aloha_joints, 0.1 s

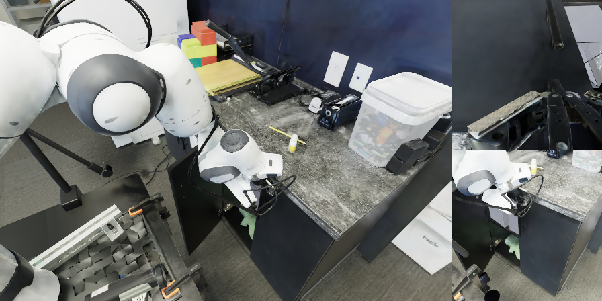R joints 1 54 5 -105 30 191 -30, 709 20 304, 47 1 -88, -4 100 -1, 0. Camera 291 -361 984, 39 63 -67, 85 -52 0
[0.026, 0.950, 0.091, -1.828, 0.525, 3.327, -0.525, 0.00]

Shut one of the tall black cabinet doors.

[0.027, 0.966, 0.089, -1.791, 0.518, 3.291, -0.528, 0.00]
